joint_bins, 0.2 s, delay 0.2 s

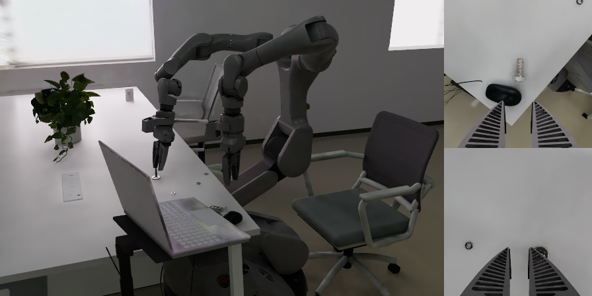R joints 12 -17 -117 -66 149 -49 -41, 594 -41 79, 19 6 -98, 30 -95 0, 32. L joints -57 58 155 -114 -80 62 -24, 414 343 152, 0 0 -100, -77 -64 0, 46. Camera 964 1745 817, -32 -88 -34, -94 34 0

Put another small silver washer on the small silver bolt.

121 144 129 134 118 135 133 68 128 128 128 128 128 128 128 99
